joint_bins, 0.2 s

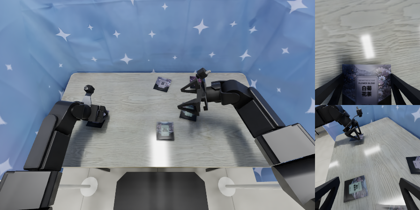R joints -20 22 22 -74 -52 62 46, 513 -74 152, 11 91 -41, 94 -23 -25, 98. L joints 1 -21 1 88 28 -14 -67, 501 289 42, 38 -20 -90, -21 -97 13, 75. Torso joints 35. Base. Camera 217 23 610, 50 0 -87, 0 -100 0

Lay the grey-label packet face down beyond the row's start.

121 130 127 147 104 133 126 255 136 128 132 128 164 113 118 172 128 128 128 128
